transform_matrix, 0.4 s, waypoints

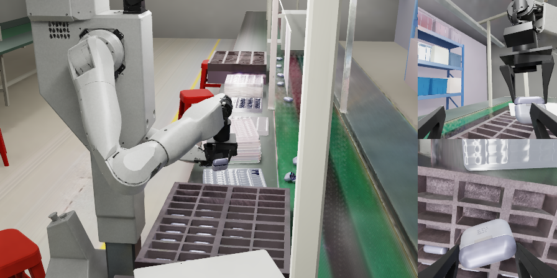R 411 -107 199, -4 19 -98, 99 10 -3, 55. L 419 44 193, 42 -72 56, -86 -51 -2, 84. Camera 547 -1749 877, -10 93 -34, 99 11 0
right matrix: -0.096 0.994 -0.045 0.411 0.977 0.103 0.188 -0.107 0.192 -0.026 -0.981 0.199; gripper: 0.055
left matrix: -0.297 -0.860 0.415 0.419 0.470 -0.510 -0.720 0.044 0.831 -0.019 0.556 0.193; gripper: 0.084

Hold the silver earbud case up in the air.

right matrix: -0.177 0.983 -0.045 0.443 0.961 0.182 0.210 -0.091 0.215 -0.006 -0.977 0.248; gripper: 0.051
left matrix: -0.335 -0.841 0.424 0.428 0.466 -0.539 -0.702 0.017 0.819 -0.037 0.572 0.207
